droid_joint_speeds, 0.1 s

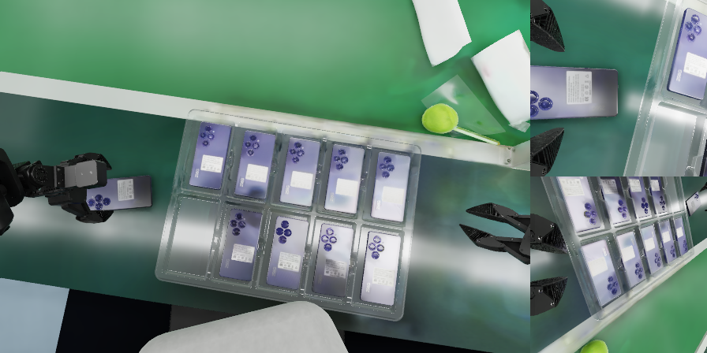R joints 34 -46 -34 -99 -12 2 79, 294 -427 135, 31 64 -71, 90 -44 -1, 29. L joints -102 79 -141 -108 30 16 -33, 325 344 38, 6 -34 -94, -99 -15 -1, 92. Camera 216 -13 1011, 16 1 -99, 6 -100 0

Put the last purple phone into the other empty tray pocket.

[0.00, 0.00, 0.00, 0.00, 0.00, 0.00, 0.00, 0.68, 0.14, -0.13, -0.01, 0.15, 0.06, -0.12, 0.11, 0.00]
